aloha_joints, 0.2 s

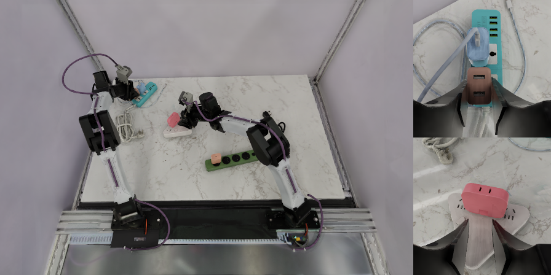R joints 38 133 95 13 -32 -11, 427 148 87, 27 90 -34, 95 -31 -7, 31. L joints 17 142 119 -20 41 31, 613 401 71, 73 -46 -51, -52 -85 2, 27. Camera -172 1 949, 50 3 -86, 0 -100 -3
[0.305, 2.475, 2.075, -0.345, 0.716, 0.536, 0.32, 0.660, 2.321, 1.665, 0.219, -0.552, -0.186, 0.36]

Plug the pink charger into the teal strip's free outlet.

[0.310, 2.486, 2.073, -0.335, 0.720, 0.541, 0.00, 0.660, 2.321, 1.665, 0.219, -0.552, -0.186, 0.35]
